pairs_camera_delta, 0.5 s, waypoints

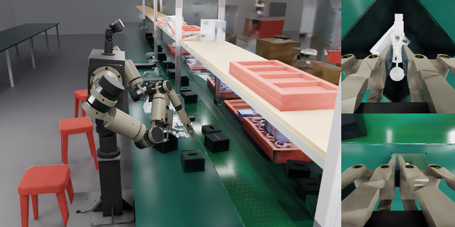R 121 123 1709, 43 82 37, 14 34 -93, 0. L -32 156 1923, -3 100 7, -99 -4 11, 14. Camera 858, 0 -94 -34

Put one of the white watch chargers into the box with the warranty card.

R: position x=+0 y=+0 z=+0 rotation rx=-0.4 ry=+0.2 rz=+0.1 grip=+1 | L: position x=+0 y=+9 z=+4 rotation rx=+0.1 ry=+0.0 rz=+0.0 grip=+15
